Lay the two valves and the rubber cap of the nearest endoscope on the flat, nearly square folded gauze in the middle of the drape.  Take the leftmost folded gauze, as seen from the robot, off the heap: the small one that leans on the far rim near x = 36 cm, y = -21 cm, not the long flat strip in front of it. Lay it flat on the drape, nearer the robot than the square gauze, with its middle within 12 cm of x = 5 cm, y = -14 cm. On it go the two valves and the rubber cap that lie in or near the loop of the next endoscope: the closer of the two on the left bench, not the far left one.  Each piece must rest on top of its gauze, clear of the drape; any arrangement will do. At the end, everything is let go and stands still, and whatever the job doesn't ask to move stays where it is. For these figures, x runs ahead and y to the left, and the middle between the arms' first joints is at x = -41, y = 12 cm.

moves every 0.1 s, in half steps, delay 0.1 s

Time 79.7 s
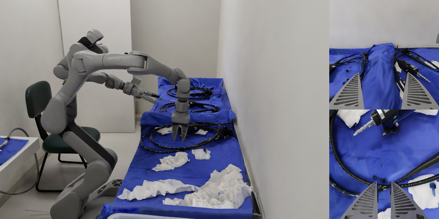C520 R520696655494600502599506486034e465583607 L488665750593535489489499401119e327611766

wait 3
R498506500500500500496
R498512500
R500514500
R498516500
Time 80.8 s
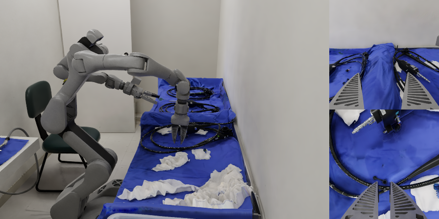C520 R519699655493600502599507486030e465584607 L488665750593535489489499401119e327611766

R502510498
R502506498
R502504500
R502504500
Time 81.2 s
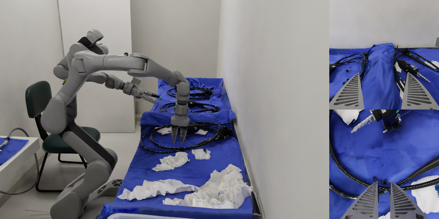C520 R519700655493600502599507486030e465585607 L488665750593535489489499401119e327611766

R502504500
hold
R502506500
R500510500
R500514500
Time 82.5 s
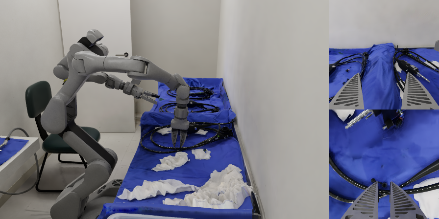C520 R519706655494600502599506486030e465588608 L488665750593535489489499401119e327611766

R500512500
R500512500
R500508500
hold
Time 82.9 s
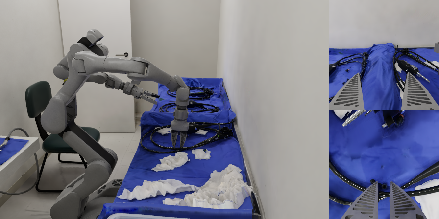C520 R518708655494600502599507486030e465590608 L488665750593535489489499401119e327611766

hold
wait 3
R500500500500500500495
R500500500500500500495
R500500500500500500492
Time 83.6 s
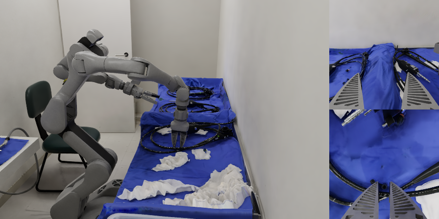C520 R518708655494600502599506486026e465590608 L488665750593535489489499401119e327611766

R500500500500500500492
R500500500500500500492
R500500500500500500493
R500500500500500500494
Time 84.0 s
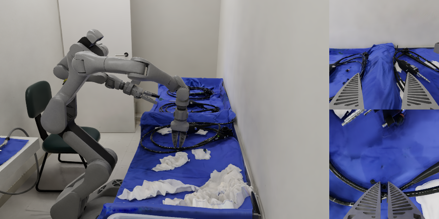C520 R518708655494600502599506486015e465590608 L488665750593535489489499401119e327611766

R500500500500500500494
R500500500500500500495
R500500500500500500495
R506494497500500500506
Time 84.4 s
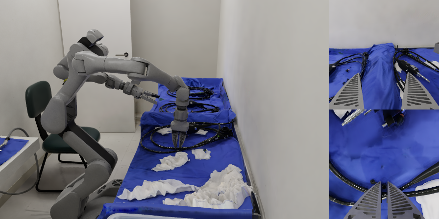C520 R518708655494600502599506486014e465590608 L488665750593535489489499401119e327611766

R512488497
R508472501
R505458506
R497440508
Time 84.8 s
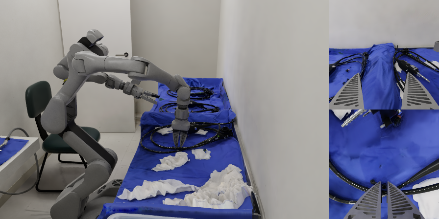C520 R520706655494600502599506487014e465588608 L488665750593535489489499401119e327611766

R489426511
R493448509
R498476504
R496492502
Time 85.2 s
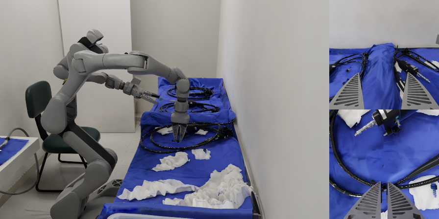C520 R519696656494600501599506487014e465582607 L488665750593535489489499401119e327611766

R496492504
R498494504
R498496504
hold
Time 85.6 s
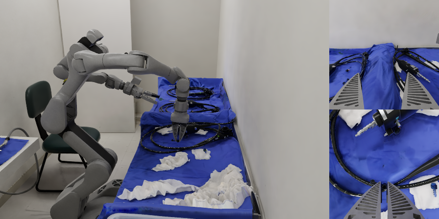C520 R518696656494600502599506487014e465582607 L488665750593535489489499401119e327611766

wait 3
R519500486504502496500
R536498474505504493500
R547500467507506491500
R551500463507506489500
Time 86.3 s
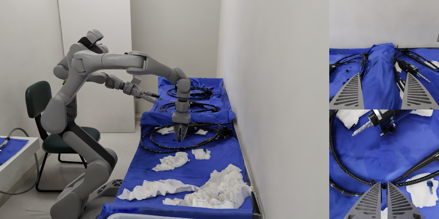C520 R522695654496600505599505485014e464582604 L488665750593535489489499401119e327611766

R550502461509506489500
R551504463509506489500
R551504463509506489500
R549504463507506491500
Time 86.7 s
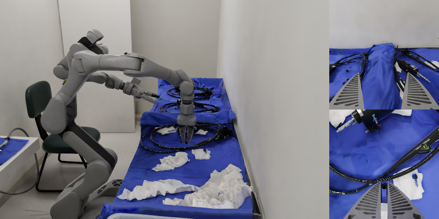C520 R532694647503599511598499481014e461584599 L488665750593535489489499401119e327611766

R548504461507508491500
R549504463509506491500
R546506461509506489500
R546506461507506489500
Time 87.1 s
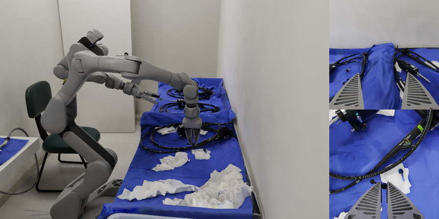C520 R541694641510598516597494476014e459586596 L488665750593535489489499401119e327611766

R546506461509508489500
R549508463513510487500
R543518464509508491500
R537528468504504496500
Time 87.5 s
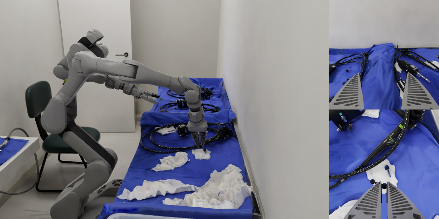C520 R551694634519596522595488470014e457590593 L488665750593535489489499401119e327611766

R523538486
R508546501
R498540504
R500530500
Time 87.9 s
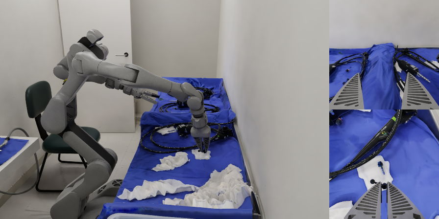C520 R555700631520595523594487469014e458595595 L488665750593535489489499401119e327611766

R502516498
R502508500
R502504500
R502504500
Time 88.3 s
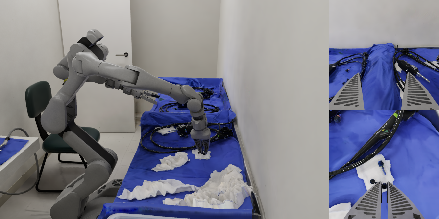C520 R555703631520595523594488469014e458596596 L488665750593535489489499401119e327611766

R502504498498498500514
R502504498498498500509
R500504500500500500505
R498504500
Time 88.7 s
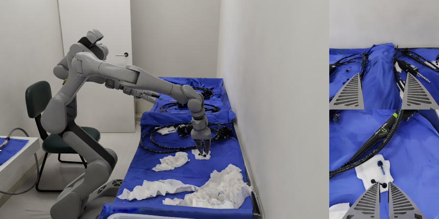C520 R555703631520595523594487469022e458597597 L488665750593535489489499401119e327611766

hold
hold
R506490497
R513482493
R510472495
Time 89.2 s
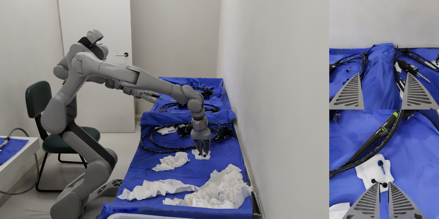C520 R555703631520595523594488469022e458596596 L488665750593535489489499401119e327611766

R502466500
R492456505
R488448503
R492464501
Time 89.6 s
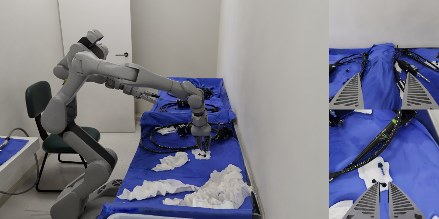C520 R555696632520595523595488470022e458593595 L488665750593535489489499401119e327611766

R500484496
R500498496
R500498496
R500498496
R500500496
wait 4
R499500510498496498500e500498500
R496502543495484494500e502494502
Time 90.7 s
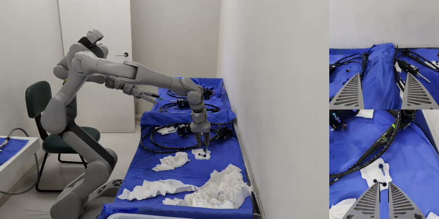C520 R554693632520595523594487470022e457590594 L488665750593535489489499401119e327611766

R488506586491468489500e505490506
R477504627490454483500e507486507
R460500663492444477500e507484507
R444492679495440474500e507482507
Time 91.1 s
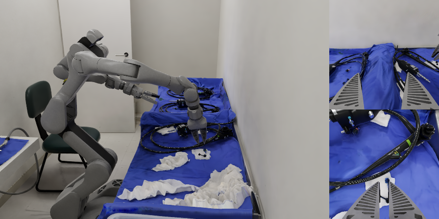C520 R551694650524594522597477493022e458589594 L488665750593535489489499401119e327611766

R428486680500442476500e507482509
R422482663502448480500e507484509
R425482632502458484500e507488507
R448488586503472490500e505492506
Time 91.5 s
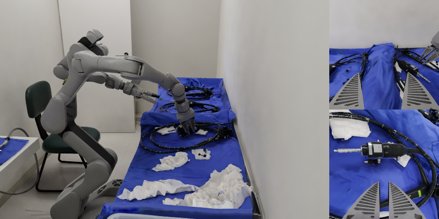C520 R537692682529590532588462527022e459586595 L488665750593535489489499401119e327611766

R476494537502488496500e502496502
R497498510
R500498504
R502498504
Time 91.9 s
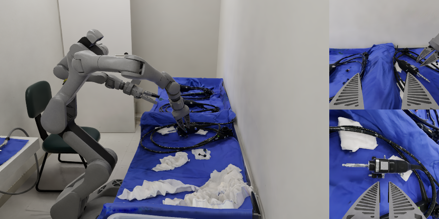C520 R532691689529589535585459534022e459585596 L488665750593535489489499401119e327611766

R502498504
R502498504
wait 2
R500504504
R501508506
R503512506
R503512506
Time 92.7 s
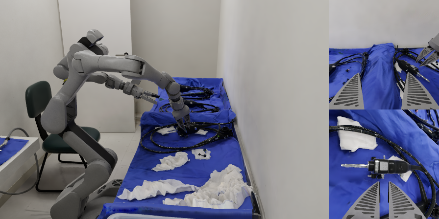C520 R533692690529589535584459534022e460585597 L488665750593535489489499401119e327611766

R501512508
R501512508
R501508506
R501508506
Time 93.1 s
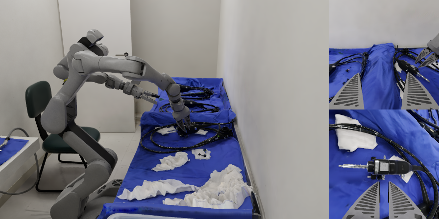C520 R533694691529589535585459534022e460587598 L488665750593535489489499401119e327611766

R503510508
R503510508
R503510510
R501510508
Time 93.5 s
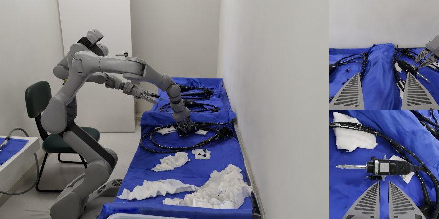C520 R533695692529589535585459534022e461588599 L488665750593535489489499401119e327611766

R501506506
R500502504
hold
hold
